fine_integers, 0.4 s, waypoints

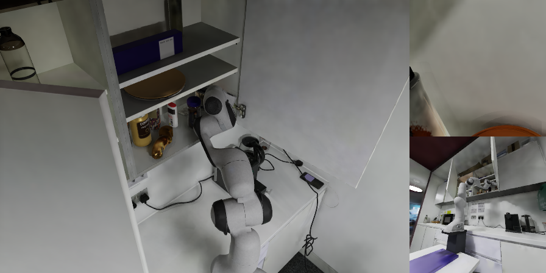R 572 -360 810, 68 -66 -31, -73 -60 -34, 0. Camera -359 496 1584, 58 -49 -64, -65 -76 0
57197,-36008,81042,19998,-12684,16783,0

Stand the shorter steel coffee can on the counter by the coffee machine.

57871,-35967,80376,20244,-12874,16836,0
